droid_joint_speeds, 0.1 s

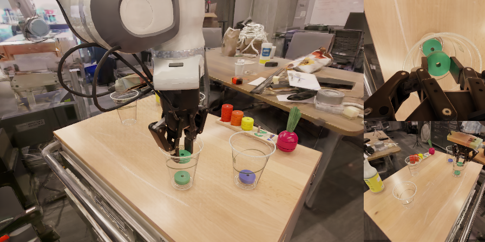R joints -3 2 -7 -141 0 145 85, 473 -86 87, 0 -1 -100, 100 -8 0, 36. Camera 216 -332 355, 64 61 -47, 68 -73 -2

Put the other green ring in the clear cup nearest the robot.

[0.00, 0.00, 0.00, 0.00, 0.00, 0.00, 0.00, 0.71]
